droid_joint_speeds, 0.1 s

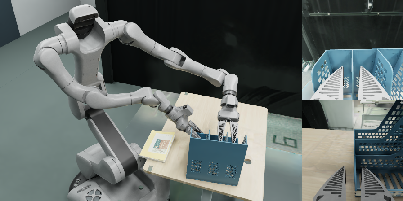R joints -46 21 -63 -62 34 -36 -34, 334 370 64, 60 47 -65, 62 -79 0, 46. L joints 34 45 21 -52 -25 5 -66, 556 280 233, 56 -72 -42, -79 -61 -1, 46. Base. Camera 1085 -620 1136, -63 53 -56, 64 77 0

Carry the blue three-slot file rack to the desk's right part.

[0.03, 0.00, 0.00, 0.00, 0.00, 0.00, 0.00, 0.58, 0.00, 0.00, 0.02, 0.02, 0.00, 0.00, 0.00, 0.58, 0.000, 0.000, 0.00]
